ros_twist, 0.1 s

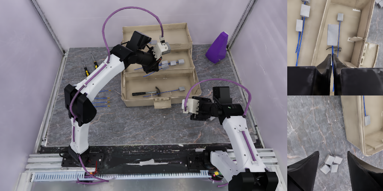R 223 -242 143, 41 51 -76, 90 -9 42, 53. L 388 -55 249, 27 -73 -63, -95 -32 -4, 1. Camera -166 -18 943, 50 3 -86, 2 -100 -2

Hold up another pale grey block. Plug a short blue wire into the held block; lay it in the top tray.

right_twist: {linear: {x: 0.007, y: -0.054, z: -0.031}, angular: {x: 0.07, y: 0.16, z: -0.40}}
right_gripper: {position: 0.052}
left_twist: {linear: {x: 0.134, y: 0.042, z: 0.056}, angular: {x: 0.28, y: -0.66, z: -0.09}}
left_gripper: {position: 0.000}
